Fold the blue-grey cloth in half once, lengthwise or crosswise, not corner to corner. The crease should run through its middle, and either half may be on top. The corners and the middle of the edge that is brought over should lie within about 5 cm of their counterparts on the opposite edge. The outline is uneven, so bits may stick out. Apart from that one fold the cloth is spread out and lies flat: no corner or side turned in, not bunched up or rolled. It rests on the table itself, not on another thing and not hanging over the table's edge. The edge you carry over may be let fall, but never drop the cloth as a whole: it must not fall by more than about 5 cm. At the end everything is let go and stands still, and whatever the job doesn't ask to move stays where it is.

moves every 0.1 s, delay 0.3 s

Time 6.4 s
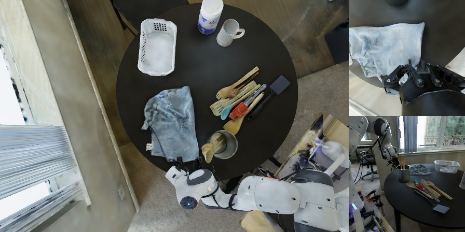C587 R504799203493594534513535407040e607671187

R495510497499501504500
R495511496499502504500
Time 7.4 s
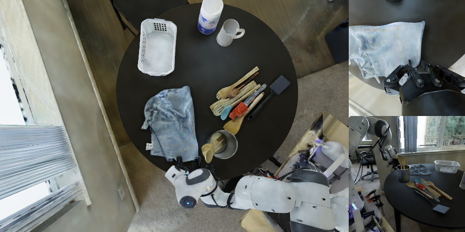C587 R504802204492593536513536408040e606673186

R501492500
R501484500
R501484499
R503486498
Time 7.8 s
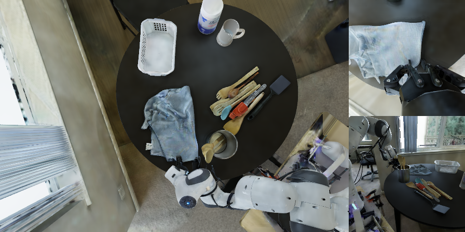C587 R503802204492593536513536408040e606673186

R504489497
R505492496
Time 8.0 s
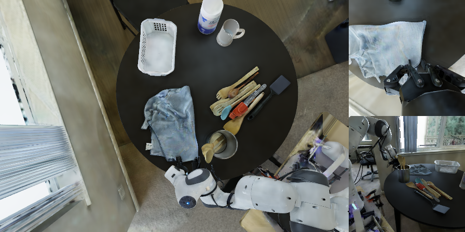C587 R503801204492593536514537408040e606673186

R505493496
R505493496
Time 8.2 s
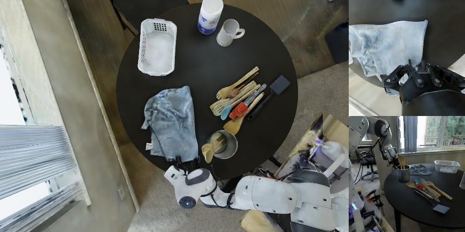C587 R502800205491593537514537408040e606673186

R505494496
R505495497
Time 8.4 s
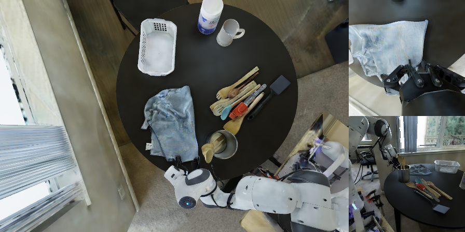C587 R502800205492593537514537408040e606673186

R506497498
R505499499
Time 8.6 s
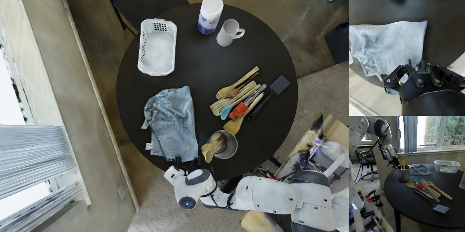C587 R502798204492593536513537408040e606672186

R504501500
R502501501
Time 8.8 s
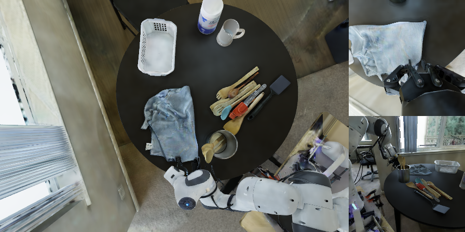C587 R503798204492593536513537408040e607671185

hold
hold
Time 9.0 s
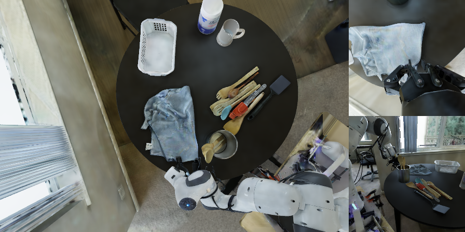C587 R504798203493593536513536408040e607671185

hold
R498500499
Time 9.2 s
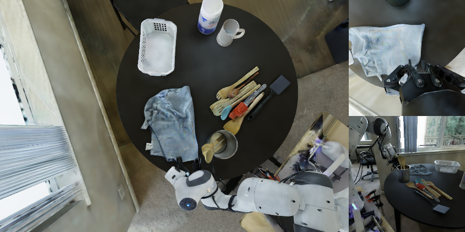C587 R504798204493593536513536408040e607671185

R498500498
R498500499
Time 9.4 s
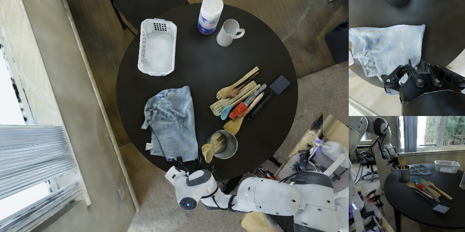C587 R504798204493593536513536408040e607671185

hold
hold
hold
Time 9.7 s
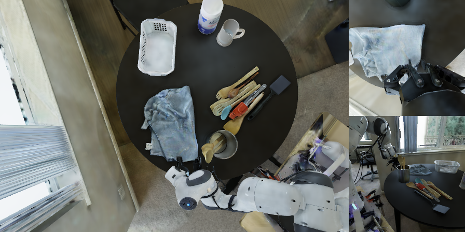C587 R504798204493593536513536408040e607671186

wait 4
R498501499500500501460
R498501499500500501460
R498501499500500501463
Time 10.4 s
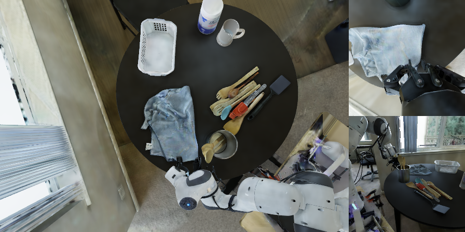C587 R504798204493593536513536408040e607671186

R499501500500500500472
R499501500500500500481
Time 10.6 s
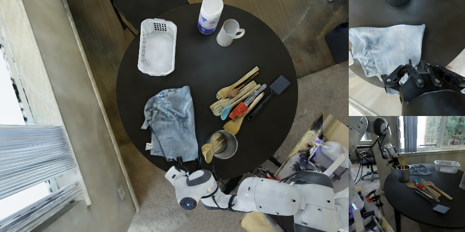C587 R504798204493593535513536408024e607671186

R500501500500500500490
R500501500500500500492
